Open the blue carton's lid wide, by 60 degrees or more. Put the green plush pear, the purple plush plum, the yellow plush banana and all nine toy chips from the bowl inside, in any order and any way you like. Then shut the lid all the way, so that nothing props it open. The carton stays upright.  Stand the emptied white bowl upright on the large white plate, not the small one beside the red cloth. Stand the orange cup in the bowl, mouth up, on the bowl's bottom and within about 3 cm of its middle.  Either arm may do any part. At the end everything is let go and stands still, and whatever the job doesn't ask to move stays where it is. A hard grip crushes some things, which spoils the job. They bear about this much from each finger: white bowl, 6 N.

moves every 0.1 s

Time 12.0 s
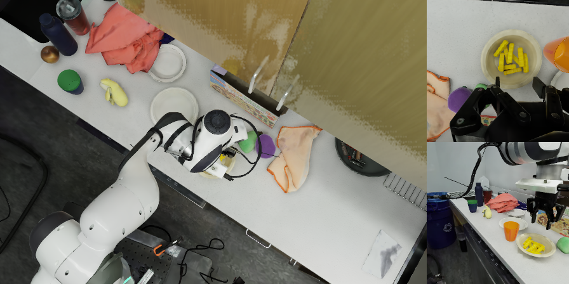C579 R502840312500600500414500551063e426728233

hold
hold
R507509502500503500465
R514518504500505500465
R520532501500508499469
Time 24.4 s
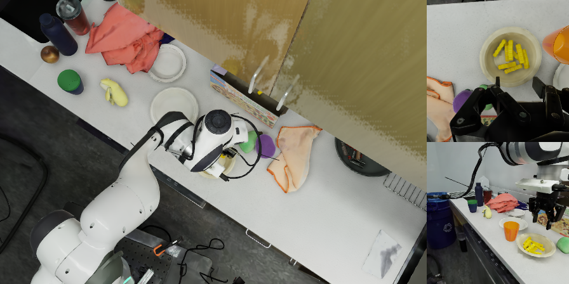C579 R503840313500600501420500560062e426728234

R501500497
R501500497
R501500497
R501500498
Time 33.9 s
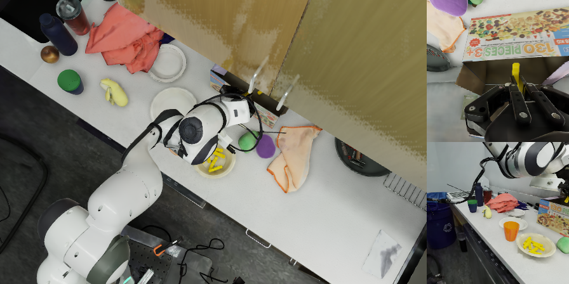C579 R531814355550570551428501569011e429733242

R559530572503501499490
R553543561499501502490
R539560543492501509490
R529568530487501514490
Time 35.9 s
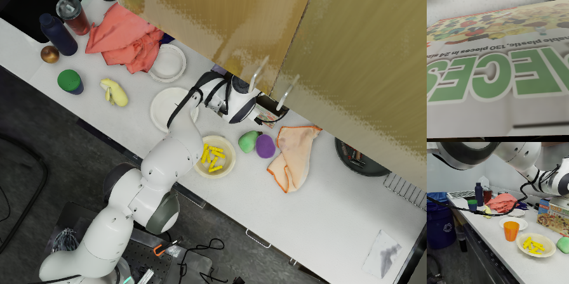C579 R548854374529591530428500570025e452772267

R498499501
R499499500
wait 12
R499489499502501498500
R499478499504501496500
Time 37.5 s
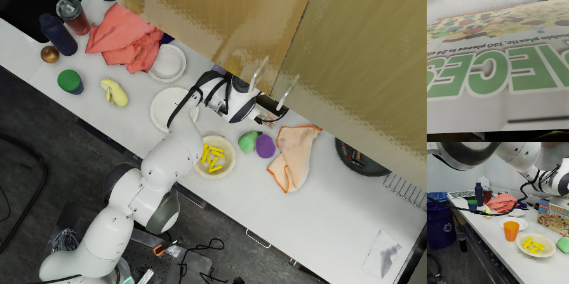C579 R548853375529591531428500569025e452771267

R499459498509501491500
R496445496514500487500
R491437491518500484500
R486435484520500482500
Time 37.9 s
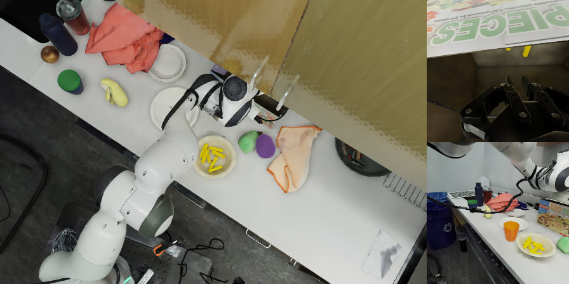C579 R551837377542580544428500570025e448762264

R472438465515500486500
R459442449510500491500
R445458432503500497500
R435471420499500501500
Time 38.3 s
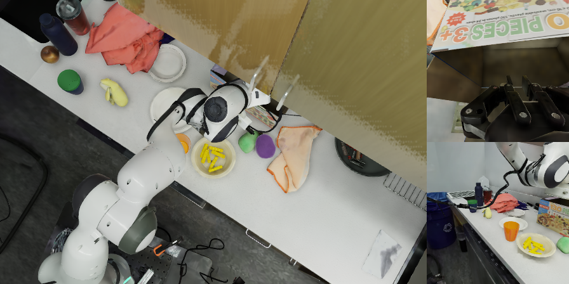C579 R544822367550570551429500570025e439746254

R428489413492496505500
R425501412488493508500
R431511419483488510537
R437515428479485512537
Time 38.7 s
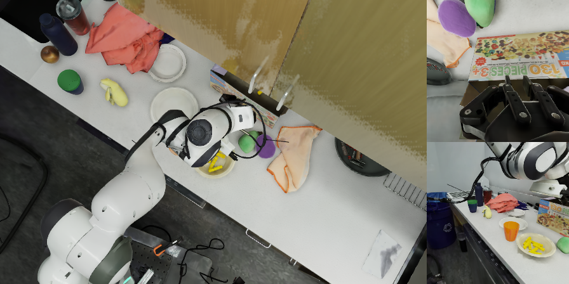C579 R527824344541580543425502566033e429731239

R446516441478482512534
R455516451478481512525
R461517459479481512516
R466519463479481512507
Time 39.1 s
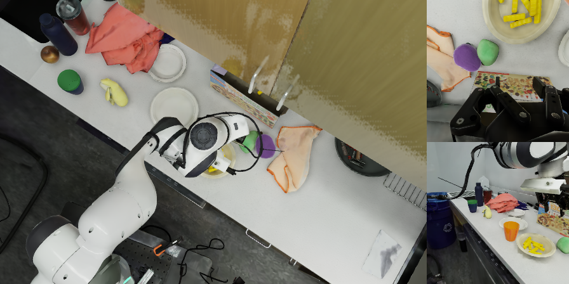C579 R513831327521594527414505551063e425727231

R469519466479481512500
R472517469480481512500
R479513475482483509500
R485510480484485507500
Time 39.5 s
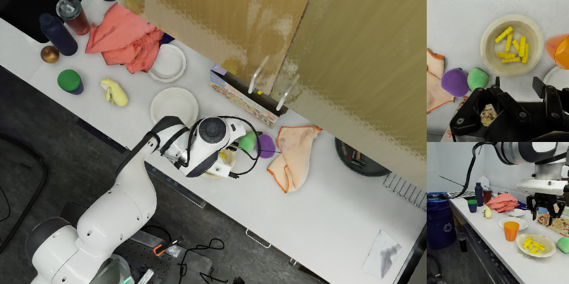C579 R503838316503599510406500534063e425726230

R494507487488489504500
R499506492490491502500
R505503498494494500500
R508500501496496498500
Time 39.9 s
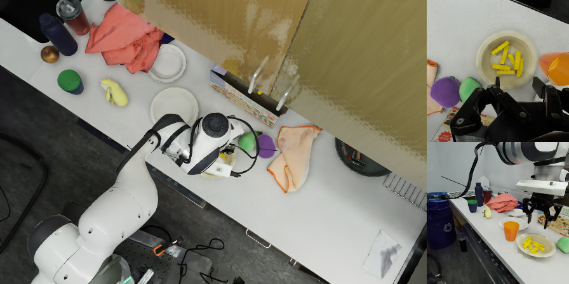C579 R499840312497600502404497527063e425727231

R509498503498498497500
R509497504498498497500
R509497504498498497500
R509497504498498497500
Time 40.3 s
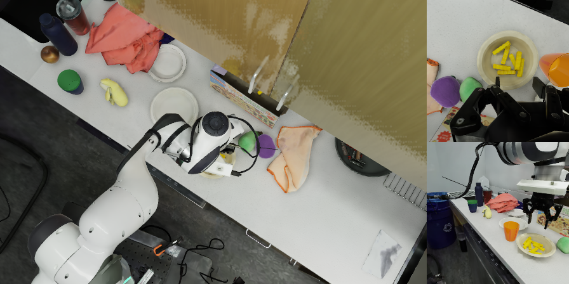C579 R500840312498600501403498525063e426727231

R508498503
R506499502
R503500501
hold
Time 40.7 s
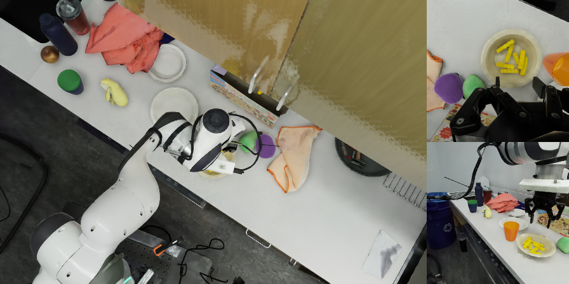C579 R502840313500600500403500524063e426727232

hold
hold
hold
hold
R501503498500508500460
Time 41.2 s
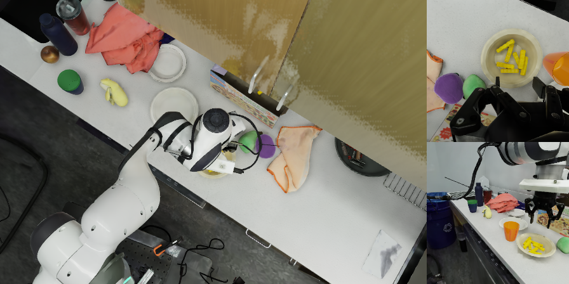C579 R502840313500600500403500525061e426728232

R503506497499514499460
R504511492498523498463
R505515488498529497473
R505518484498533496482
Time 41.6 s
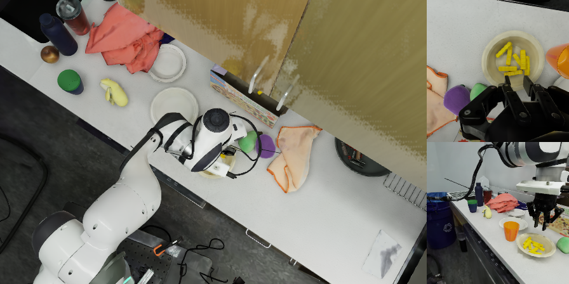C579 R503842311501600497412502547026e427728233

R504520482498535496492
R503520482498536495500
R502520483498536495500
R502521485499536494500
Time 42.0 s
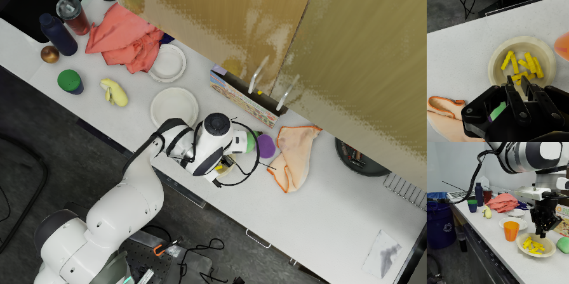C579 R504847305502600491435508576022e428729234

R502522486499536494500
R502526487499533495500
R502530488499529496500
R499531489500519496500
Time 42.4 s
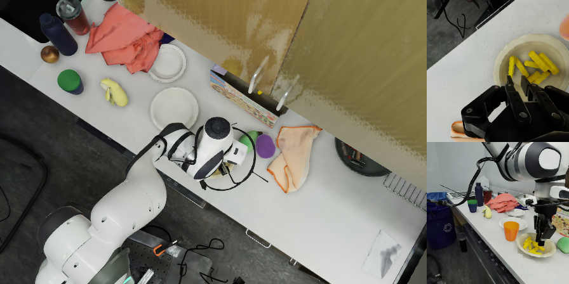C579 R504854301502599488464512593022e429730236

R495530490501510497500
R495521493501504498500
R495512496502502498500
R498504498
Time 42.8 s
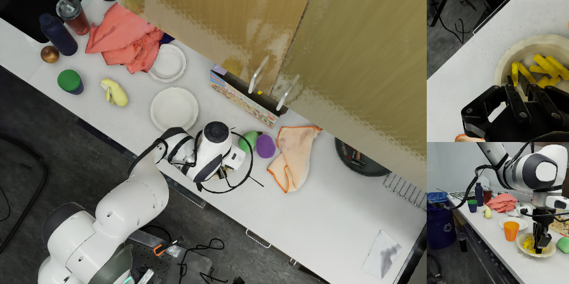C579 R503860299502599487470513594022e430731238

hold
hold
R498501499
R497501499
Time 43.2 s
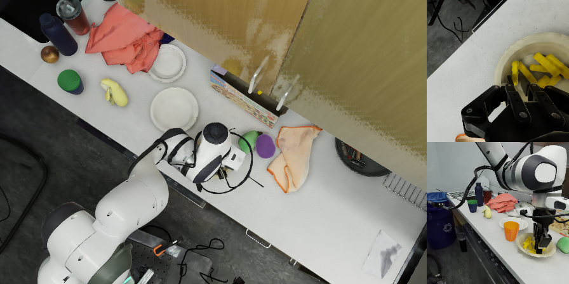C579 R504861300503599488470513595022e430731238

R497499498
R497498498
R498497499
R499497500
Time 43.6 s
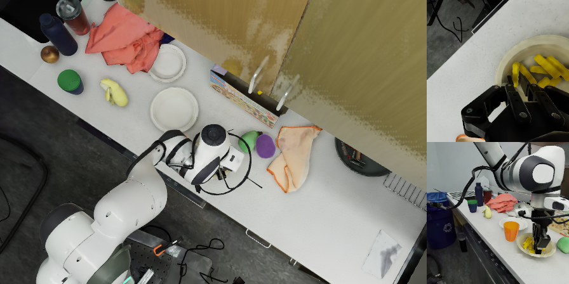C579 R503860299504599489470512595022e429730237

R499498500
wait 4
R501503502
R502505503
R502507503
R502509503
R501511502
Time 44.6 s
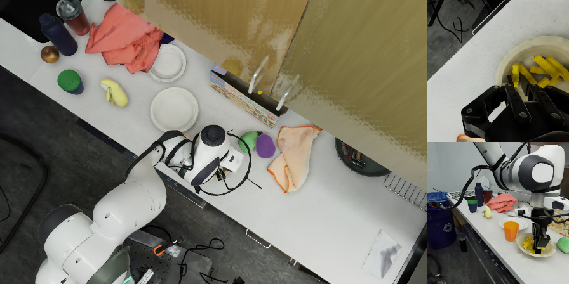C579 R503860299504599489471512595022e429730237

R501512501
R501510502
R501508502
R502507503502500501500
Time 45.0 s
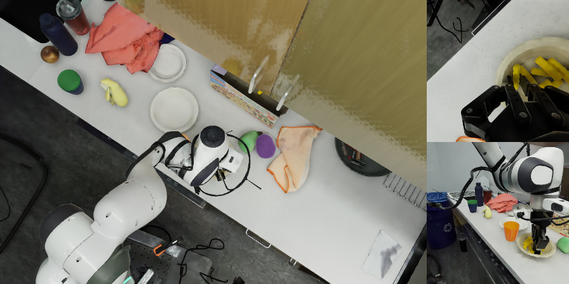C579 R503862299504599489470512595022e429730237

R502507504504500502500
R501507504505500502500
R501507504506499503500
R502506503508498503500
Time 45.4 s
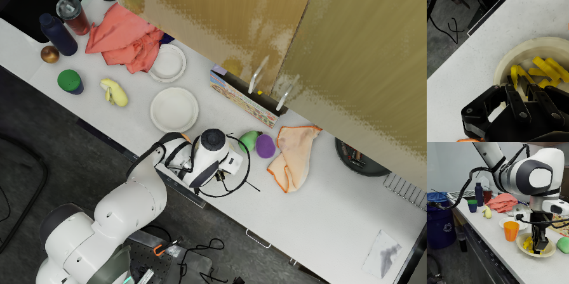C579 R502863300503600493472507596022e429730237

R502505503509498504500
R502504502507498503500
R501502502504498502500
R500502501502497502478
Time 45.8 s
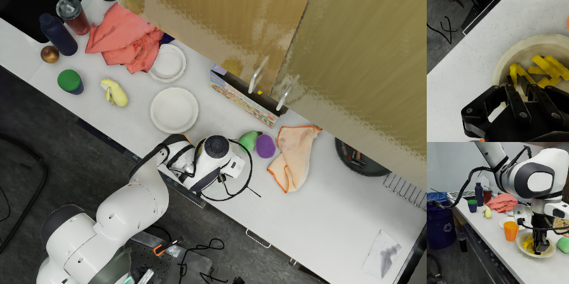C579 R503863300501600498472502596020e430730236

R499501501502497501478
R499501501502498501482
R500501501502498501491
R500501501501499501491
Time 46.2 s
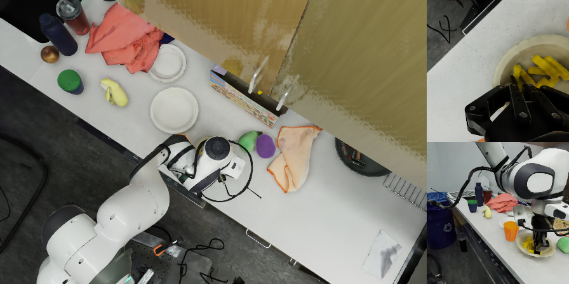C579 R503863300500600500471500596009e430730236

R500501501501499501491
hold
hold
hold
